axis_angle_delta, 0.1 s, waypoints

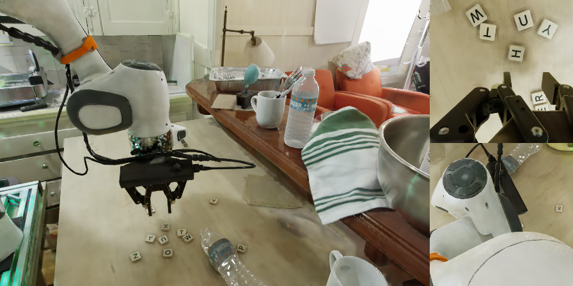R 380 -103 40, 3 0 -100, -97 24 -3, 42. Camera 280 -588 474, 40 79 -46, 90 -43 3

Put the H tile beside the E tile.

position: 0.6 -2.5 -0.9; rotation: -0.04 0.21 -0.98 7.8; gripper: 4.1
